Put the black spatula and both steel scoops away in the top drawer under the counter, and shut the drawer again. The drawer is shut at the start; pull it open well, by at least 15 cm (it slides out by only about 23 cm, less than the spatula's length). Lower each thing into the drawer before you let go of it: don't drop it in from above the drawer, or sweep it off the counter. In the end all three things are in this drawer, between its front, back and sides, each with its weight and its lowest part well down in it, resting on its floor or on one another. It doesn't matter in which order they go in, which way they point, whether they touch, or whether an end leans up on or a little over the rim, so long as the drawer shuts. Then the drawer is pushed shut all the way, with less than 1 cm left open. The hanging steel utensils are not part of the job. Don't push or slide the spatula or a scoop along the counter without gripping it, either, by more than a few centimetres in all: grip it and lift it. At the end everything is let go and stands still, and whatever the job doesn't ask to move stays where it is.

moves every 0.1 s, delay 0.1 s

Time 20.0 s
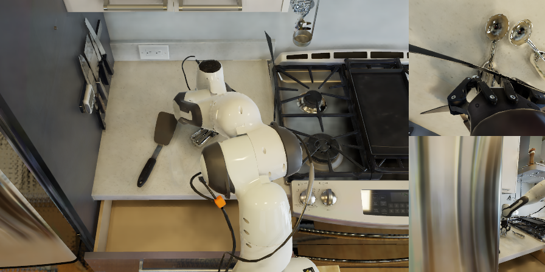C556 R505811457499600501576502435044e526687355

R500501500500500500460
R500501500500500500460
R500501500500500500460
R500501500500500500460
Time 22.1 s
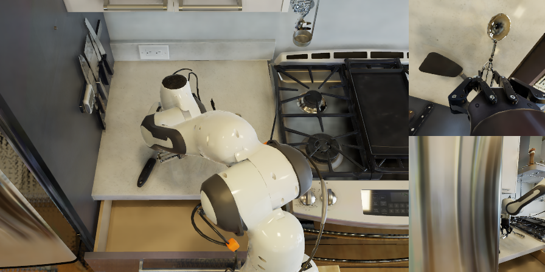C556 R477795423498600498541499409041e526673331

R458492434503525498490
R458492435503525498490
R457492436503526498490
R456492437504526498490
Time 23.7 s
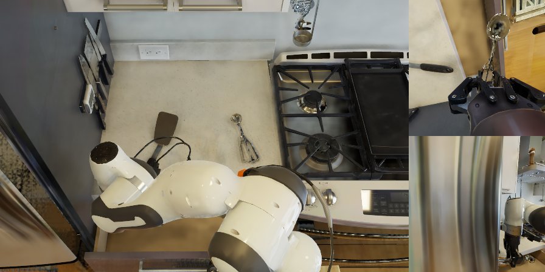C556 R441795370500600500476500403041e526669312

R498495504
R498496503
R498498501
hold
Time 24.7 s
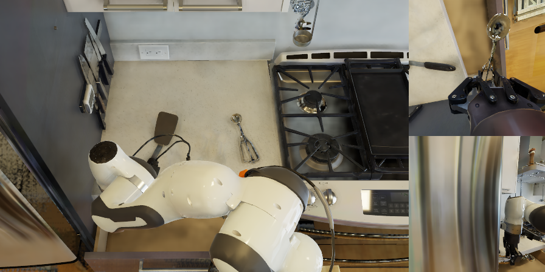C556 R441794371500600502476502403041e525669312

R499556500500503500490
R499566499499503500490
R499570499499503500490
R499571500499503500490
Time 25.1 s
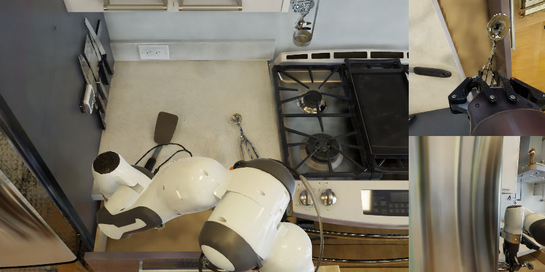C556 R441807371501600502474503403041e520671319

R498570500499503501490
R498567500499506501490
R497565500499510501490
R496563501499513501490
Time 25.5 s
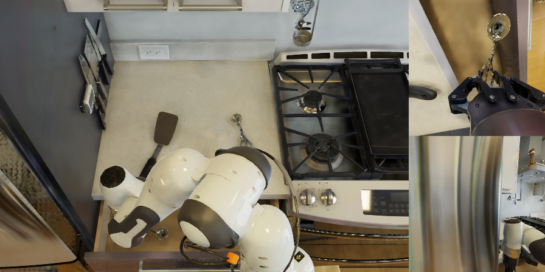C556 R442826371501600502470502405041e511677330

R495562502499515501490
R494557503499512501490
R495552503500510501490
R495542503500506501490
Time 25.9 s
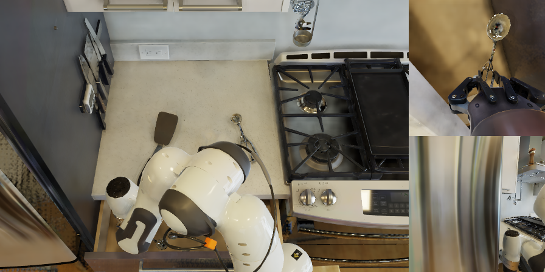C556 R442843372501600502457502410041e501686338

R495533502500503501490
R495526501
R496523501
R497517501
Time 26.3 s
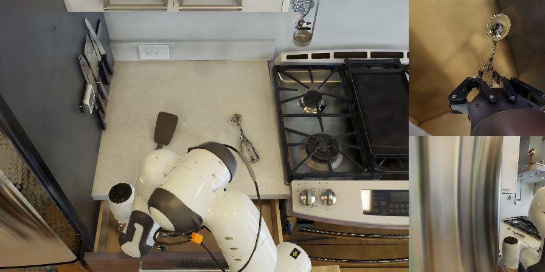C556 R441852372501600501454502411041e496692342

R498512500
R499507500
R499505500
R499504500
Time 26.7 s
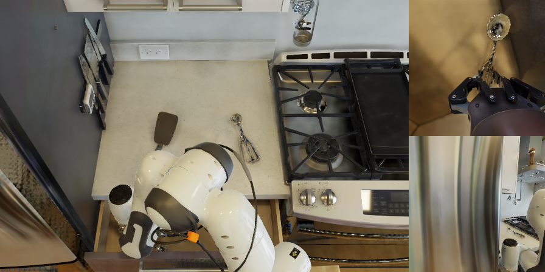C556 R441854372501600501454502411041e494694343

R499504499
R500504499
R500503499
R500502500
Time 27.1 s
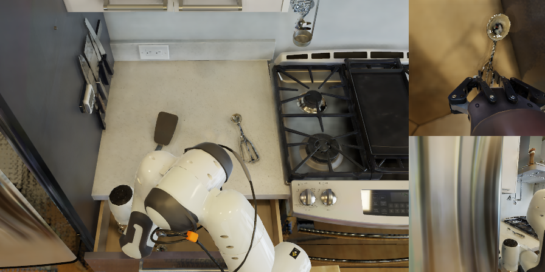C556 R441855372500600501454501411041e494694343

hold
hold
hold
hold
R500499500500500499520
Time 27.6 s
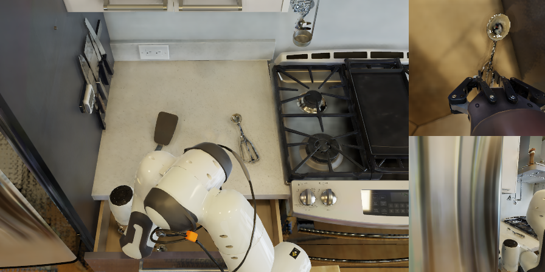C556 R441855372500600501454501411041e493695343

R500499500500500499520
R501499500500500499520
R501499499500500499513
R502487499
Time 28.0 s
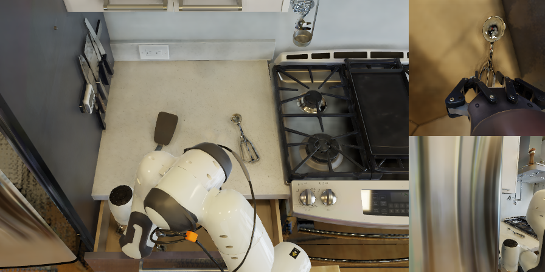C556 R440855372500600502454502411059e493695343

R502475499
R502451498
R503429497
R506414495499501500500
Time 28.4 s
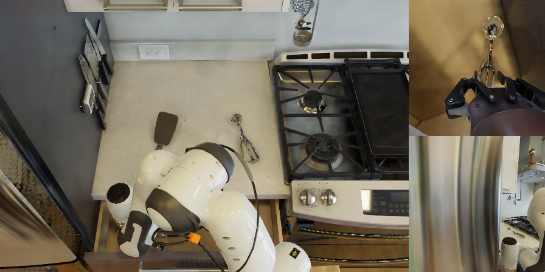C556 R439850373501600503454503411061e496691341

R510406494498502500500
R515410496498512500500
R517416498498522500500
R518426502498529500500
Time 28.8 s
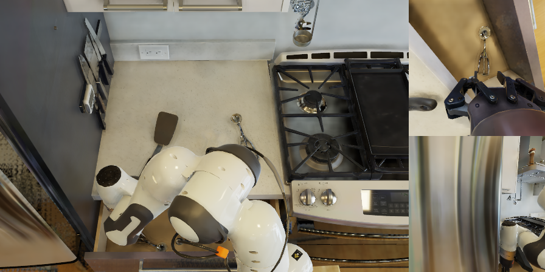C556 R437825375501600503447503415061e508679331

R517433505498534500500
R518443514498536500500
R517451523498537501500
R517463537498538501500
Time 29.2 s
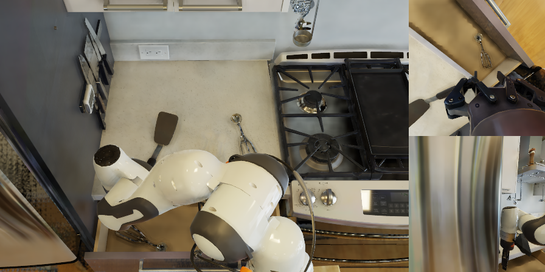C556 R441805379501600503422503438061e519672322

R517472547498538501500
R517481554497538501500
R516485557497538501500
R513489559497538501500
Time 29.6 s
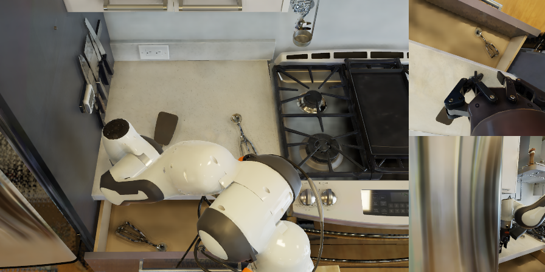C556 R447795395501600504404502472061e522671322

R511491560496538501500
R508493556496536501500
R506494553496533501500
R503496542496526501500
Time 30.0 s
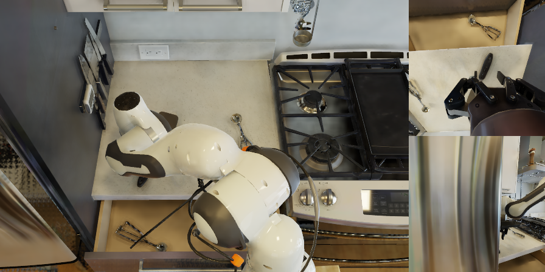C556 R453791413502600504401502511061e521673327

R500498532496521501500
R497500518496513501500
R495502507496507502500
R495503500496503502500
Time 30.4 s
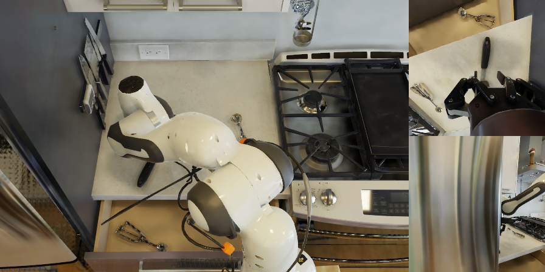C556 R455789424503600503405502531061e519675333

R496502497496502502500
R496502496496501502500
R497502496496501502500
R497502498497500501500
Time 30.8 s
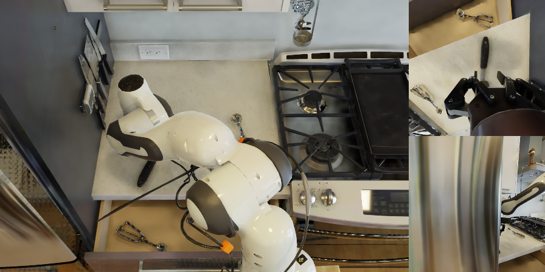C556 R454789424502600502406502533061e518676334

R498502499
R498501500
hold
hold
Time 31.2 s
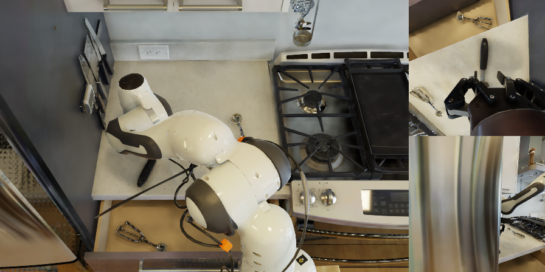C556 R454790423502600500406502534061e518676334

hold
hold
hold
hold
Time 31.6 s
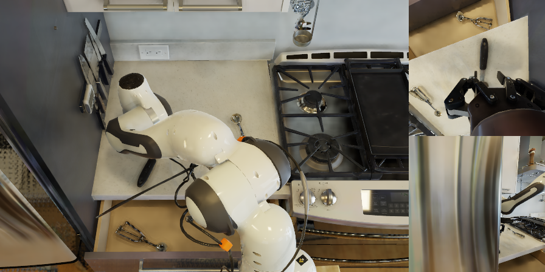C556 R454790423502600499405502533061e518677335

R501507499
R501515499
R501529499
R500537500
R500538500
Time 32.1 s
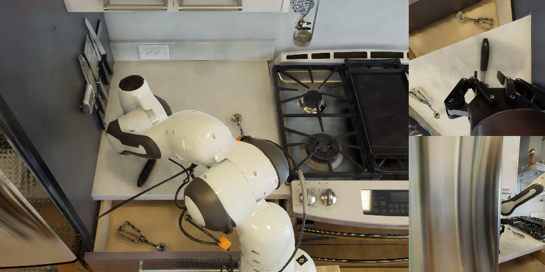C556 R454794423502600498405503532061e517678336

R500535501
R500528501
R500522501
R500517501
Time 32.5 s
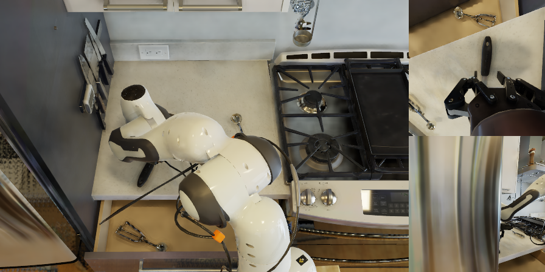C556 R454804423503600498405503532061e514680340

R500514501
R501512500
R501512500
R501512500
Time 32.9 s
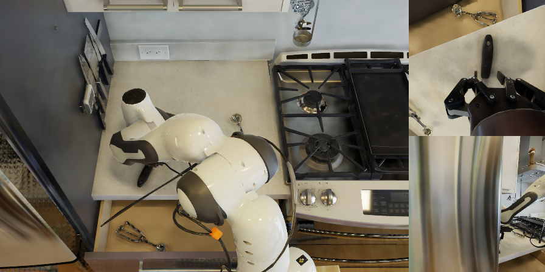C556 R453808423503600498405503532061e513682341

R501512500
R501509500
R501506501
R501504501
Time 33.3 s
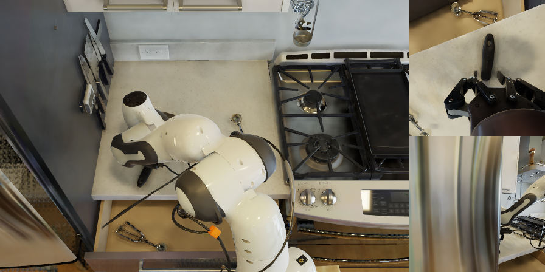C556 R453810423503600497405503532061e513682342

R501502501
R501502501
R501502500
R502502500
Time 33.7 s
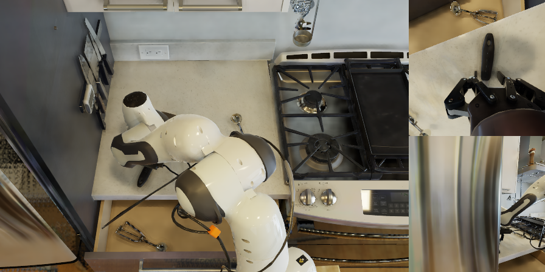C556 R453811423502600498405503532061e512683342

R502501499
R502500499
R502498500
R502498500
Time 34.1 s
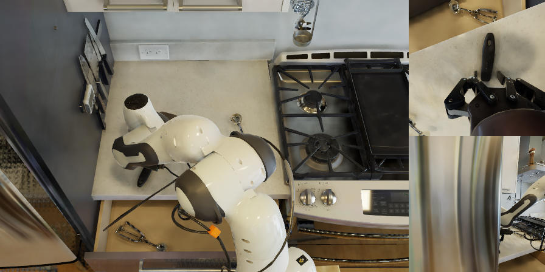C556 R453812423501600499405502532061e513683342

R502497500
R502497500
R502497500
R502498499
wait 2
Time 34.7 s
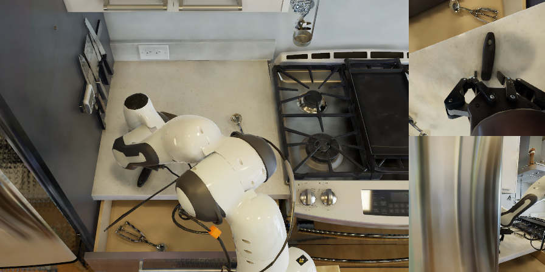C556 R454811423501600500405501532061e513682342

hold
hold
hold
R499500500500500500460
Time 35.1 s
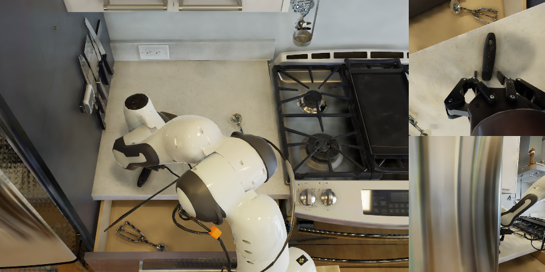C556 R454811423502600500405502532061e513682342

R499500500500500500460
R499500500500500500460
R499500500500500500460
R499500500500500500463
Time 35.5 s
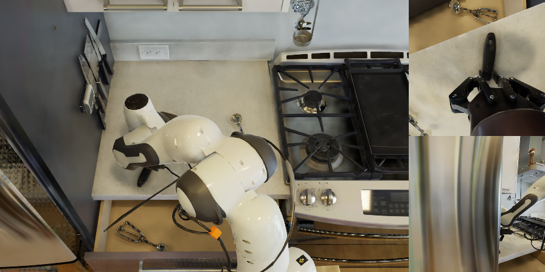C556 R454811423502600500405502532034e513682342

R499500500500500500469
R499500500500500500469
R499500500500500500469
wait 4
R501488500
R501475500
R507468492500492500490
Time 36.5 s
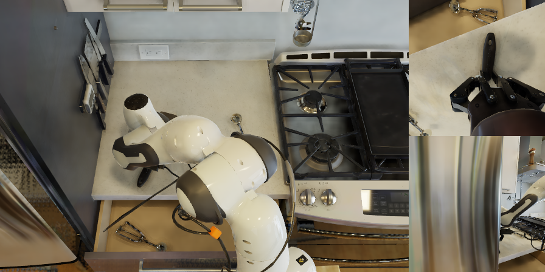C556 R454810423502600500405502533031e513682341

R513465484500485500490
R522474472499474500490
R529484462499467500490
R534491456499463500490
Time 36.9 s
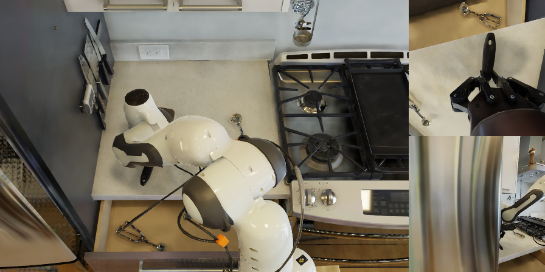C556 R456802420502600501402501518031e517678336

R536494455499461500490
R536495456500460501490
R536494458501460502490
R535494458501460502490
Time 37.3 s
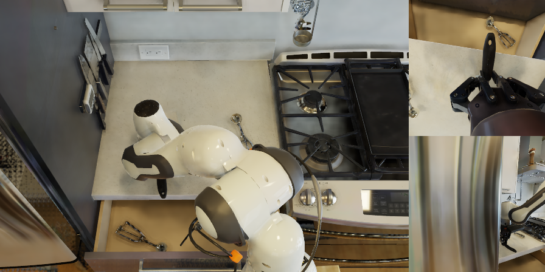C556 R466802408503600499402503481031e523672327

R535494458501460502490
R534495458501460503490
R533495459501460503490
R533496460501460503490
